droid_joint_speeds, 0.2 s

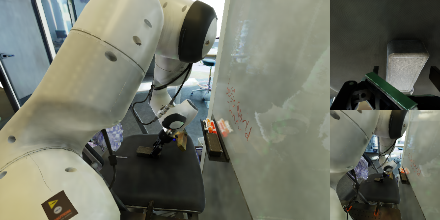R joints -32 39 19 -121 36 146 -136, 528 -21 2, 2 54 -84, -100 4 1, 76. Camera -119 -180 583, 88 13 -45, 15 -99 1

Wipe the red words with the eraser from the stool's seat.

[0.01, 0.04, 0.01, 0.00, 0.02, 0.07, 0.01, 0.09]
